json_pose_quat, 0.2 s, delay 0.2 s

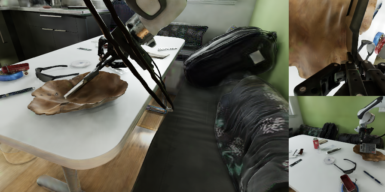R 604 -31 111, -40 62 -68, -49 49 72, 9. Camera 274 -522 328, 66 56 -51, 66 -75 4
{"arm": {"position": [0.604, -0.031, 0.111], "rotation": [0.084, 0.321, -0.859, -0.390], "gripper": 0.009}}

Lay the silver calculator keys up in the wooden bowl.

{"arm": {"position": [0.612, -0.036, 0.088], "rotation": [0.069, 0.335, -0.883, -0.323], "gripper": 0.022}}
